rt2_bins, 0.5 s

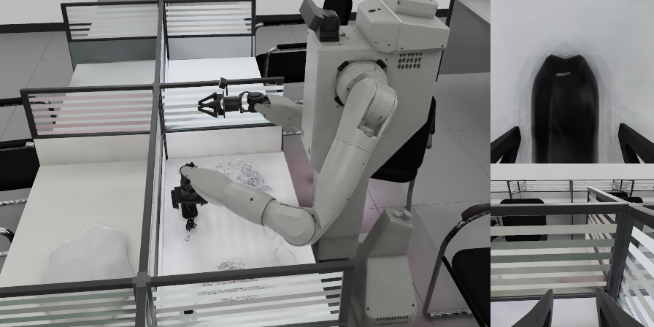R 497 -247 306, 100 -4 -4, -4 -100 -1, 36. L 558 3 30, 4 -41 -91, -99 -11 1, 82. Camera 499 1588 1290, -8 -82 -56, -100 9 0

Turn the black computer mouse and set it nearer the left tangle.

0 128 128 128 128 128 128 154 130 125 120 128 128 128 19
